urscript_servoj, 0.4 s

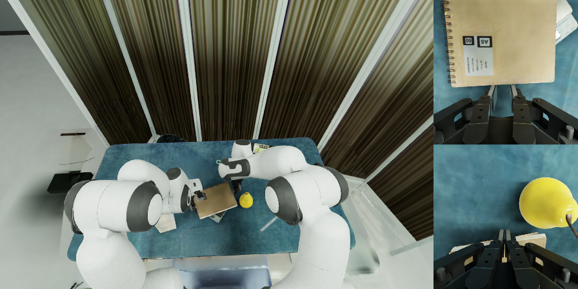R joints 6 29 12 -118 2 134 43, 499 -61 51, -25 6 -97, -92 -32 22, 1. L joints 17 14 -26 -153 -11 168 28, 417 164 42, 2 -15 -99, -94 -33 3, 20. Camera -45 15 1099, 64 2 -77, 2 -100 -1
servoj([0.1041, 0.5036, 0.2132, -2.0664, 0.0394, 2.3371, 0.7427]) # right
rq_move(251) # right
servoj([0.3036, 0.2454, -0.4567, -2.6629, -0.1881, 2.9262, 0.4954]) # left
rq_move(195) # left

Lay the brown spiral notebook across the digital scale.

servoj([0.1035, 0.5077, 0.2281, -2.0841, 0.0333, 2.3672, 0.7351]) # right
rq_move(254) # right
servoj([0.2839, 0.2598, -0.4608, -2.6653, -0.2001, 2.9764, 0.4700]) # left
